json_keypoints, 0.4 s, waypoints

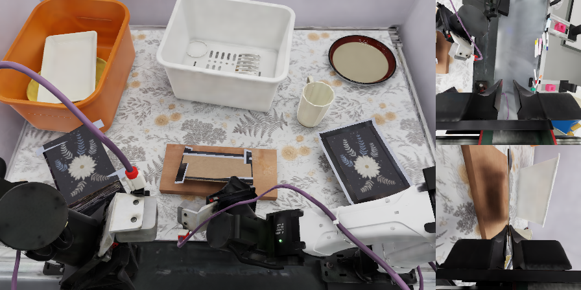R 156 -7 110, 78 43 -45, 52 -4 86, 3. L -63 136 301, -16 -70 -69, -94 -12 33, 25. Camera -118 8 775, 48 2 -88, 3 -100 -1
{"right": {"points": [62.2, -58.5, 163.8, 150.3, -6.5, 100.0, 162.1, -7.4, 119.6]}, "left": {"points": [-43.7, 220.5, 384.3, -83.5, 133.4, 308.6, -41.6, 138.7, 293.7]}}

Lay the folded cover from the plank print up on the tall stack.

{"right": {"points": [62.2, -57.7, 165.4, 151.0, -5.6, 102.8, 161.3, -6.4, 119.9]}, "left": {"points": [-44.1, 220.3, 384.3, -84.4, 133.0, 308.8, -41.2, 138.5, 293.5]}}
